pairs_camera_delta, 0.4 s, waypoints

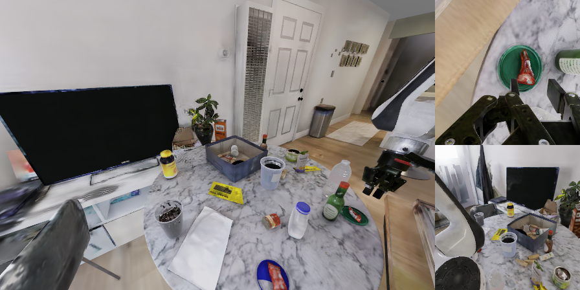R 592 186 528, -32 92 22, -95 -33 -2, 39. Camera 529, -3 -89 -45

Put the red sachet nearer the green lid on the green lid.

position x=+11 y=-46 z=-8 rotation rx=+0.9 ry=+0.9 rz=+1.2 grip=+49
